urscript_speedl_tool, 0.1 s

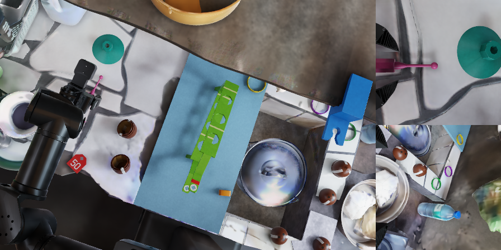R 810 898 -243, -15 60 79, 99 2 17, 94. L -189 1154 249, 14 94 32, 89 2 -45, 43. Camera 1380, 12 98 13, 99 -12 0

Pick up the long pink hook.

speedl(in_tool([0.000, 0.000, 0.000, 0.00, 0.00, 0.00]), a=5) # right
rq_move(0) # right
speedl(in_tool([0.001, 0.004, 0.029, 0.00, 0.00, 0.00]), a=5) # left
rq_move(142) # left
